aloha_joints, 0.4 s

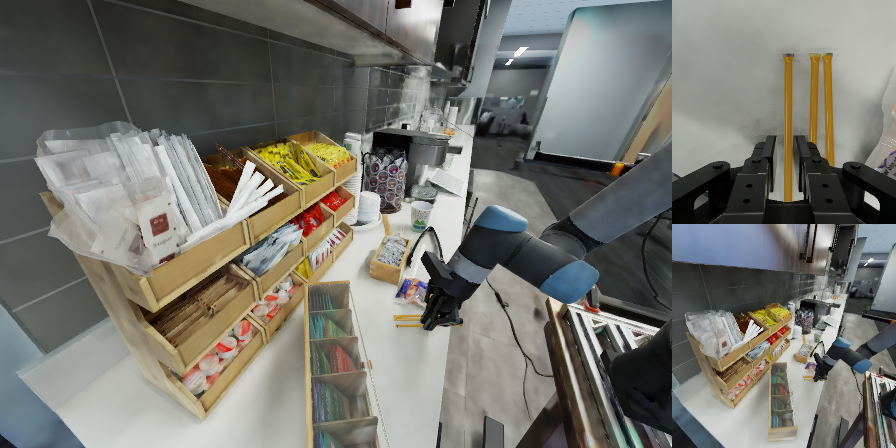R joints -199 -80 146 -167 -76 -50, 421 57 23, 26 17 -95, 53 -85 0, 14. Camera 418 536 504, 42 -77 -47, -87 -49 2
[-3.481, -1.404, 2.550, -2.915, -1.325, -0.873, 0.16]

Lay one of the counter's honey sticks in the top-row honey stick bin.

[-3.484, -1.414, 2.548, -2.902, -1.325, -0.876, 0.00]
